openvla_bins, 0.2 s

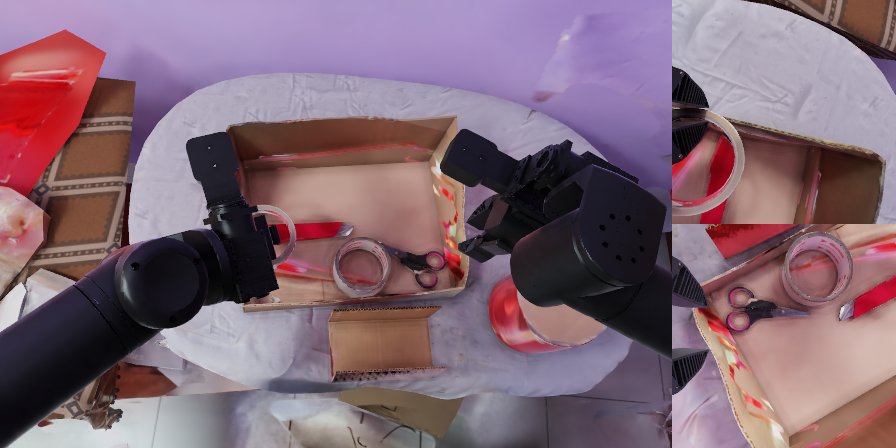R 192 16 786, -24 26 93, 41 -84 35, 34. L -139 26 779, -19 0 98, 95 -26 18, 11. Camera 850, 10 -34 -94

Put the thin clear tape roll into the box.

140 125 120 128 128 128 94 137 136 138 128 128 128 0
